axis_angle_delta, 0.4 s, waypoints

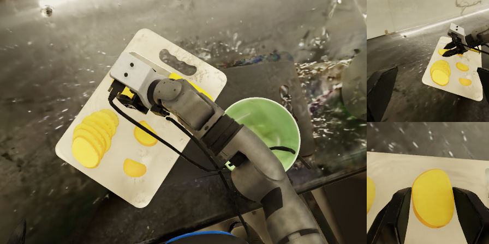R 399 97 12, 43 60 -67, 81 -58 0, 42. L 163 271 235, 87 -39 -30, -39 -92 5, 82. Camera 102 24 842, 25 -3 -97, -13 -99 0

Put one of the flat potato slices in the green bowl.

right position: 0.1 0.0 3.7; rotation: -0.52 0.83 0.20 0.3; gripper: 0.0
left position: 0.0 0.0 0.0
